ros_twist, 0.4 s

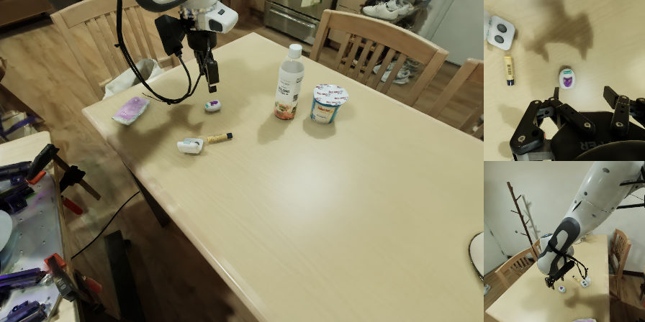R 593 180 83, 3 4 -100, 13 99 4, 79. Camera 359 -421 516, 31 54 -78, 87 -50 0

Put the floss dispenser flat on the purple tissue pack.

twist: {linear: {x: -0.001, y: -0.003, z: -0.003}, angular: {x: 0.00, y: 0.00, z: 0.00}}
gripper: {position: 0.078}
